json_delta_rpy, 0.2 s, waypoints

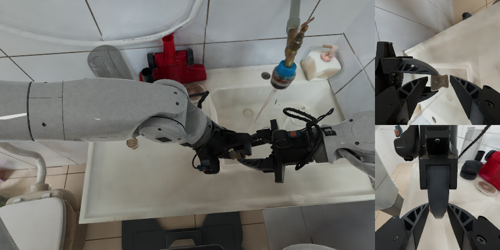R 267 -181 111, 14 80 -58, 99 -17 0, 34. L 270 -170 105, -11 -66 -75, 14 73 -67, 59. Camera 109 -27 629, 44 -3 -90, -7 -100 0

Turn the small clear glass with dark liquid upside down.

{"right": {"position": {"x": 0.0, "y": -0.1, "z": 0.0}, "rotation": {"roll": 0.0, "pitch": -0.1, "yaw": 0.1}, "grip": 0.30}, "left": {"position": {"x": -0.1, "y": -1.9, "z": -3.2}, "rotation": {"roll": 0.0, "pitch": 0.0, "yaw": 0.2}}}
